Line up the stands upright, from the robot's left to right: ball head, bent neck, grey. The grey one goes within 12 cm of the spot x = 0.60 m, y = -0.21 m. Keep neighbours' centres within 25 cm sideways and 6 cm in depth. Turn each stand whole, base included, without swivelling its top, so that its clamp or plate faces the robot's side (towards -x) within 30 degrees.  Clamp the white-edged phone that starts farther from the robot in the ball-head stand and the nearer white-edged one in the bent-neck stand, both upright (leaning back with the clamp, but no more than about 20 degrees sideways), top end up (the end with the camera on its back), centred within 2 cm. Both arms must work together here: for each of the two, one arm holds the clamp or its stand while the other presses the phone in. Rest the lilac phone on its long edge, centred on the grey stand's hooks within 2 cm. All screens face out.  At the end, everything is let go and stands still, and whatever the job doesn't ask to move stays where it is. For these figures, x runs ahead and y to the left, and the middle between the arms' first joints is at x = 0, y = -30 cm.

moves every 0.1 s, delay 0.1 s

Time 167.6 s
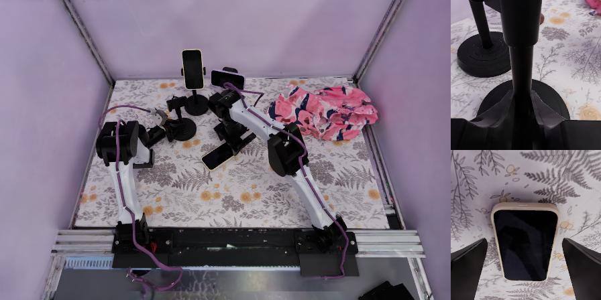C560 R495733387514598511561500421086 L448727415577497563563501423016

R499506497 L501505498
R498503499 L501505498
R498500499 L501505498
L501505498
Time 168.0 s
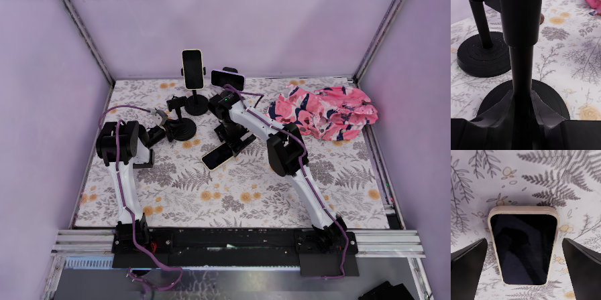C560 R495735387514598510561499421086 L448727415577497563563501423016

L501505498
L501505498
L501505498
L501505498
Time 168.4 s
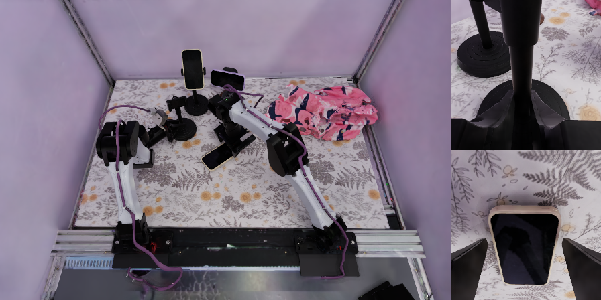C560 R494735387513599510561500421086 L448727415577497563563501423016

R500500500 L501505498
R500501500501501499500 L501505498
R500503501 L501505498
R500504501 L501505498
R500505502 L501505498
R501507502 L501505498
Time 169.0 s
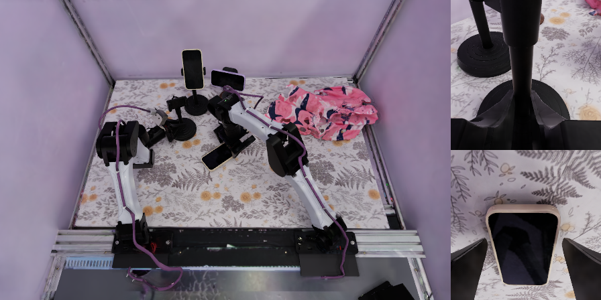C560 R494736386514599509560499420086 L448727415577497563563501423016

R501508502 L501505498
R502509502 L501505498
R501506503 L501505498
R501503503 L501505498
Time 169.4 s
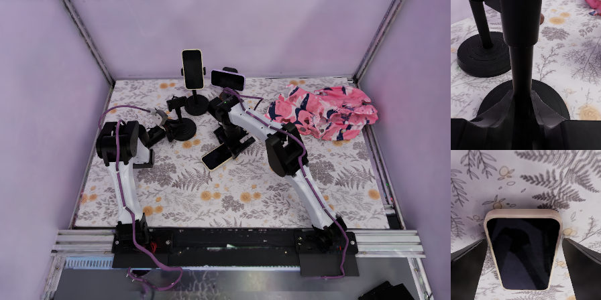C560 R494738386514599509560499420086 L448727415577497563563501423016

R501502503 L501505498
R501502503 L501505498
R502502502 L501505498
R502501502 L501505498
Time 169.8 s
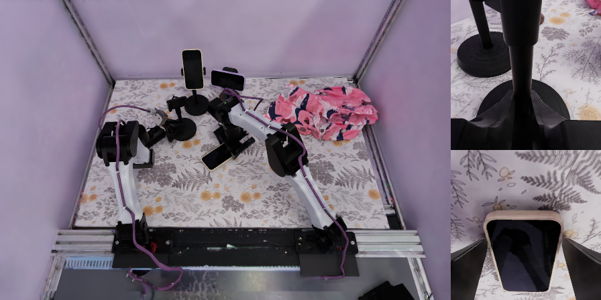C560 R494739386513599509560500420086 L448727415577497563563501423016

R502501502 L501505498
R502501502 L501505498
R502501502 L501505498
R502501502 L501505498
L501505498
L501505498
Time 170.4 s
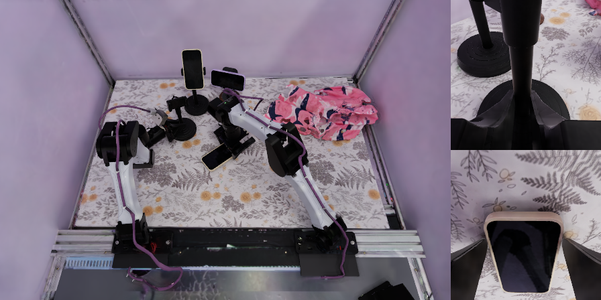C560 R494739387514599510560500420086 L448727415577497563563501423016

L501505498
R500501501500500500460 L501505498
R500500500500500500460 L501505498
R500500500500500500460 L501505498
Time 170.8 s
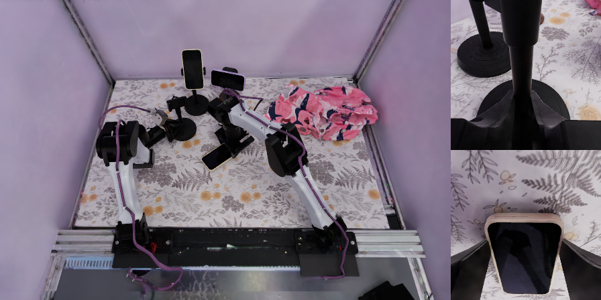C560 R494739387514598510560500420075 L448727415577497563563501423016

R500500500500500500460 L501505498
R500500500500500500460 L501505498
L501505498
L501505498
L501505498
L501505498
L501505498
L501505498
L501505498
L501505498
R500492500 L501505498
R500485500 L501505498
R499474500501499500490 L501505498
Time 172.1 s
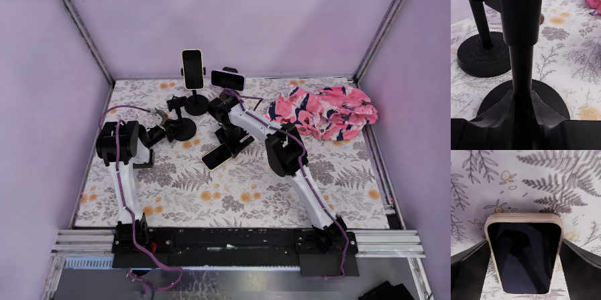C560 R494739387514598510560500420075 L448727415577497563563501423016

R498463499502498500490 L501505498
R495457498505496501490 L501505498
R492455495507493501490 L501505498
R487457492511488501490 L501505498
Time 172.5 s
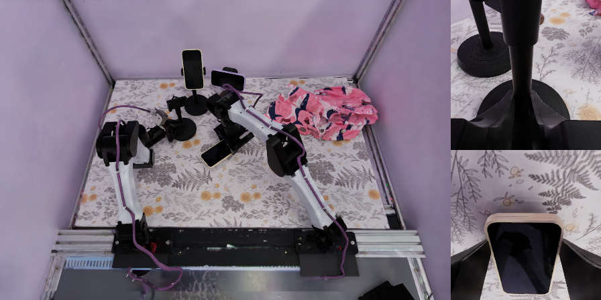C560 R494734388516598513560501420075 L448727415577497563563501423016

R482451492516484503490 L501505498
R477445494521481505490 L501505498
R474441498525480507490 L501505498
R471440503528479508490 L501505498
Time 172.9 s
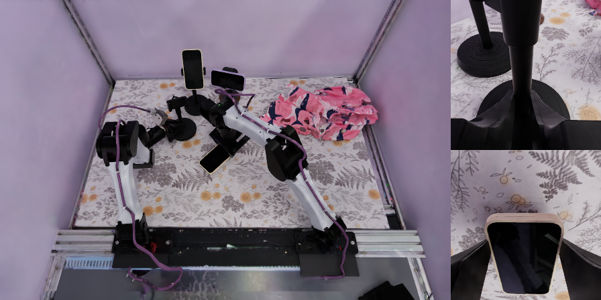C560 R491731383517596522571504429075 L448727415577497563563501423016

R470444506529479508490 L501505498
R470447507529479508490 L501505498
R470448508529478508490 L501505498
R470446509529479508490 L501505498
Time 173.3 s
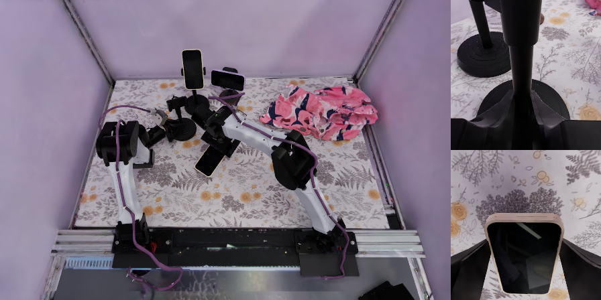C560 R484724381509590542583517447075 L448727415577497563563501423016

R469443510530480509490 L501505498
R467440510531480510490 L501505498
R466438509531479510490 L501505498
R466436508531479511490 L501505498
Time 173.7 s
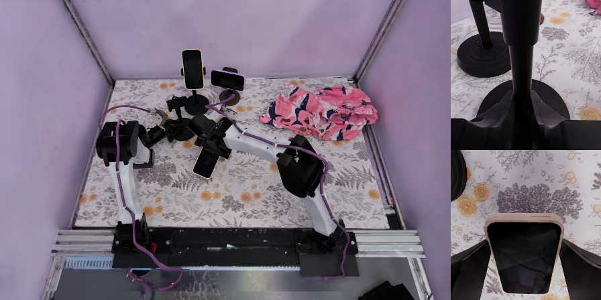C560 R479720380498581559592525469075 L448727415577497563563501423016

R465434508532479511490 L501505498
R465432508532479512490 L501505498
R464430508533479512490 L501505498
R470434509527485513490 L501505498
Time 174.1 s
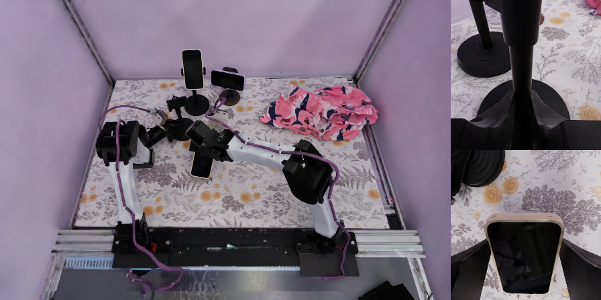C560 R472716379483568571596529495075 L448727415577497563563501423016

R470432508527485513490 L501505498
R469429506528484514490 L501505498
R468427503530481514490 L501505498
R472431502525485514490 L501505498
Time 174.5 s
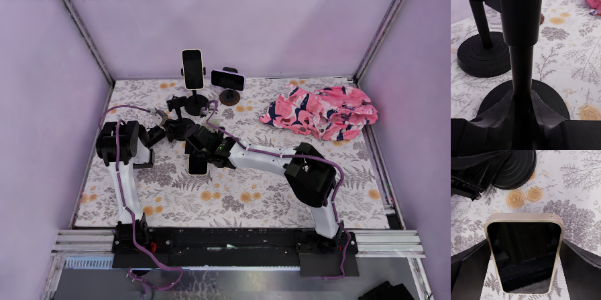C560 R466712379471556577595529515075 L448727415577497563563501423016

R470426501526483515490 L501505498
R475430502521487515490 L501505498
R473429499522485515490 L501505498
R471427496524482515490 L501505498
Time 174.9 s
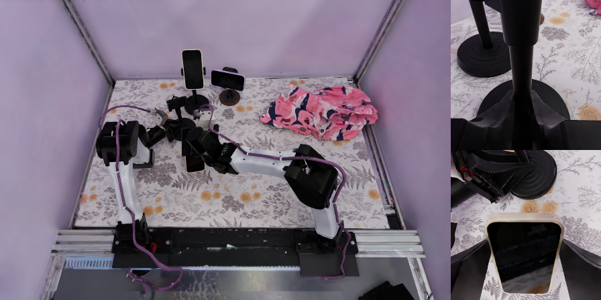C560 R462708380461545580592526531075 L448727415577497563563501423016

R474430496521485515490 L501505498
R473428494522483516490 L501505498
R478431496518487516490 L501505498
R476429494521485516490 L501505498
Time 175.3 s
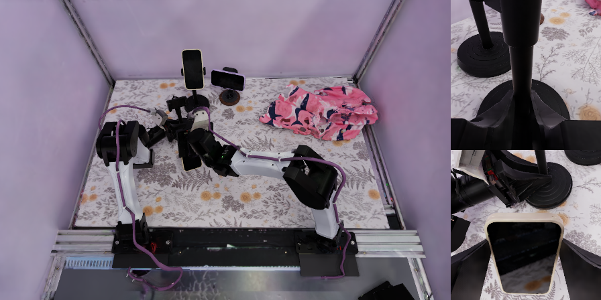C560 R457705380451537579587522544075 L448727415577497563563501423016

R477429493521485516490 L501505498
R476429492522484516490 L501505498
R480432493519487515490 L501505498
R484436494516490515490 L501505498
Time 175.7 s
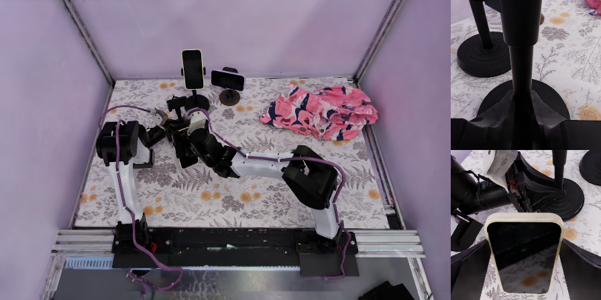C560 R453701379442529576581519555075 L448727415577497563563501423016

R488442495513492514490 L501505498
R490445495511494514490 L501505498
R491447495510495514490 L501505498
R492447495509495514490 L501505498
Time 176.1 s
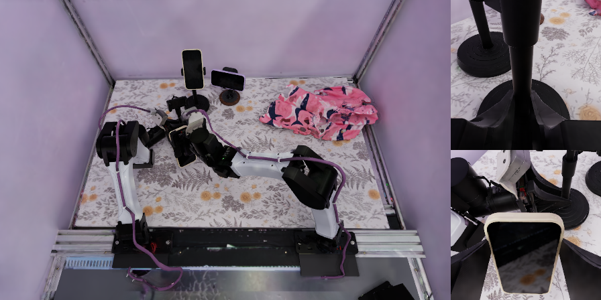C560 R452699379438525575579517559075 L448727415577497563563501423016

R493449496509496513490 L501505498
R495454497508497512490 L501505498
R496464499506498510490 L501505498
R497480500504499507490 L501505498
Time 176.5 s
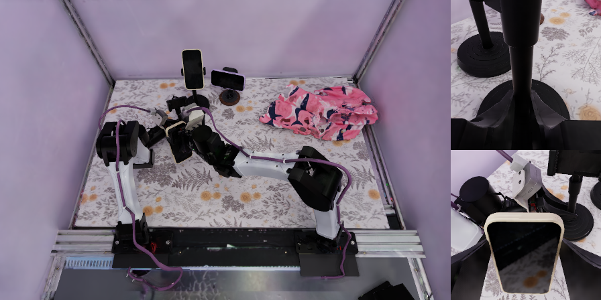C560 R450689378434516574575520563075 L448727415577497563563501423016

R498496501 L501505498
R499505502 L501505498
R500509502 L501505498
R500509501 L501505498
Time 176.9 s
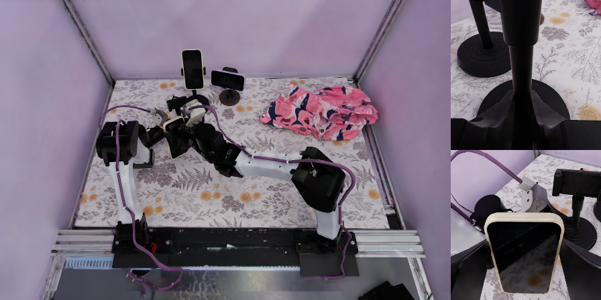C560 R450683378433509574573522564075 L448727415577497563563501423016

R500509501 L501505498
R500509501 L501505498
R500508501 L501505498
R499508501 L501505498
R499508501 L501505498
R499507501 L501505498
R499507501 L501505498
R499506501 L501505498
R500504501 L501505498
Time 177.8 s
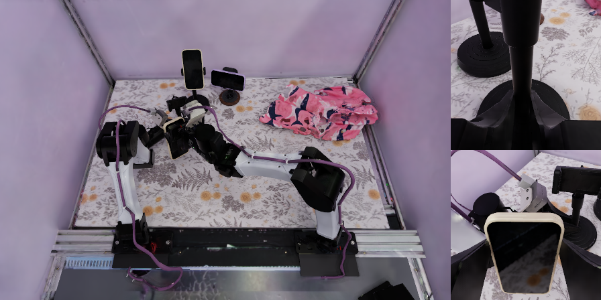C560 R450685378433510574574521564075 L448727415577497563563501423016

R500502501 L501505498
L501505498
L501505498
R499493509499499500490 L501511496494500500490
R498487518499497501490 L501518494491500500490
R496478528499495501490 L501523492489500499490
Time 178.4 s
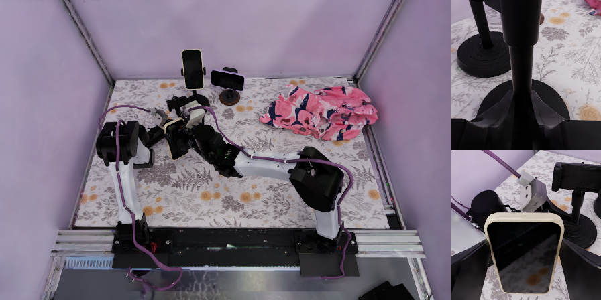C560 R449686378432511573573521565075 L448727415577497563563501423016

R496467538500494503490 L501527491487500499490
R497466533501495503490 L502529490486500499490
R495466531501493503490 L502535488483500499490
R493469528500491502490 L502541486480500499490
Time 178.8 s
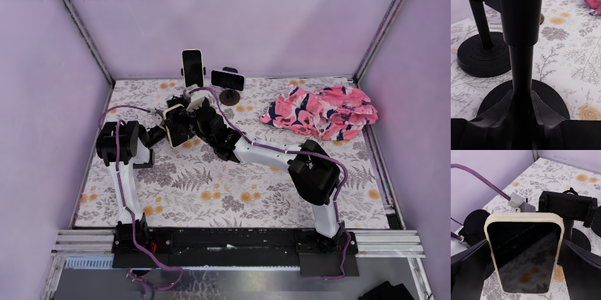C560 R450680390430510571571523566075 L448727415577497563563501423016

R492477521499492501490 L502541485480500499490
R493482521499493501490 L502547483477500499490
R495485522499494500490 L502553480474500498490
R492489523500495501490 L502552480475500498490
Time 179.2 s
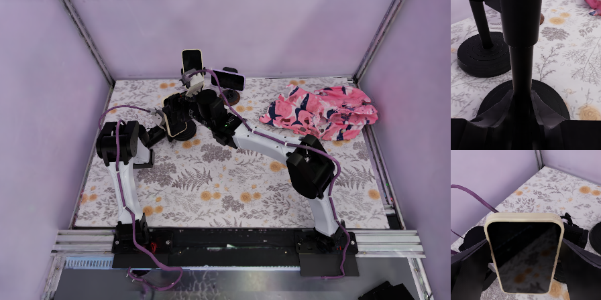C560 R447675397426510567567524570075 L448727415577497563563501423016

R493493523500497501490 L502552480475500498490
R495496519 L502552480475500498490
R495495515 L502552480474500499490
R497491511 L502552480474500499490
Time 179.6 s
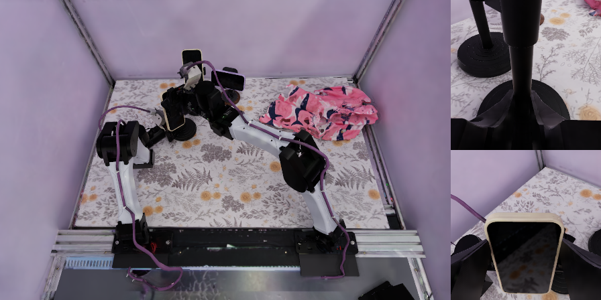C560 R445677404424511565565525572076 L448727415577496563563501423016

R500488508 L503552480475500499490
R503488509502502501490 L503552479475501499490
R506489511503505500490 L503553479475501499490
R511490514503509499490 L503552479475501499490
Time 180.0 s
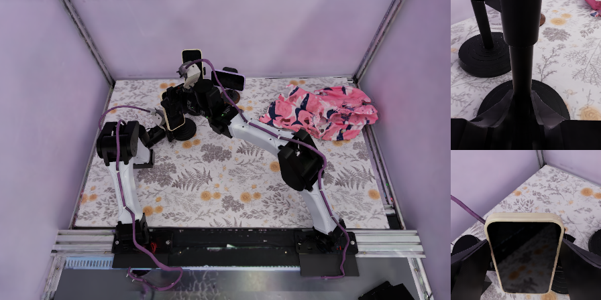C560 R445677405424512564565525572076 L448727416577496564564501423016

R515491517503511498490 L503552479475501499490
R521493520503514497490 L503552479475501499490
R526493522503515496490 L503552479475501499490
R526493522503514496490 L503552479475501499490
R529494523503515496490 L503552479475501499490
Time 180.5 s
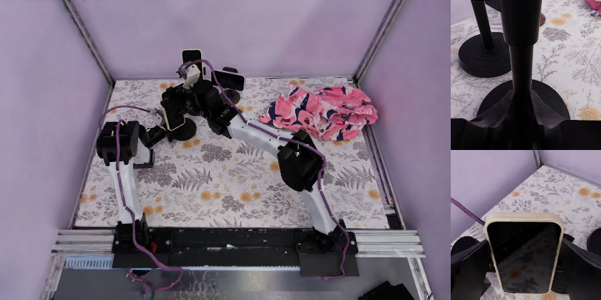C560 R445677405426513566566525570076 L448727416577496564564501423016

R532494524503515496490 L502552479475501499490
R535495526503515495490 L503552479475501499490
R536495526503515495490 L502552479475501499490
R538496527503515495490 L502552478475501499490
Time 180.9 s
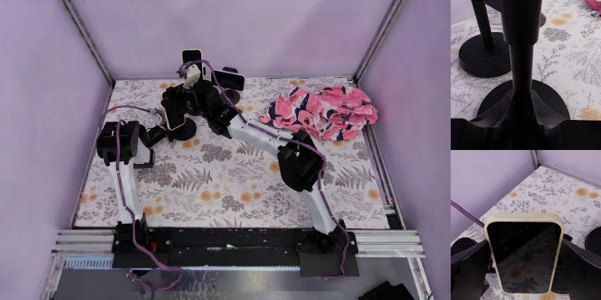C560 R446677406427513567568524570076 L448727416577496564564501423016

R540496527502516495490 L502552478475501499490
R541496527502515496490 L502552478475502499490
R537495525502514496490 L502552479475502499490
R533494522502512496490 L502552479475502499490
